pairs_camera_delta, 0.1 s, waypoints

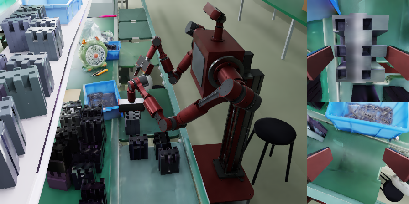R -108 -174 1953, -46 83 31, -43 -51 74, 92. L -135 83 1737, -4 61 79, 99 -6 9, 92. Camera 1171, 0 -83 -56

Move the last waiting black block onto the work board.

R: position x=+0 y=+0 z=+0 rotation rx=-0.1 ry=+0.1 rz=-0.1 grip=+1 | L: position x=+2 y=-23 z=-21 rotation rx=-0.1 ry=-0.3 rz=+0.1
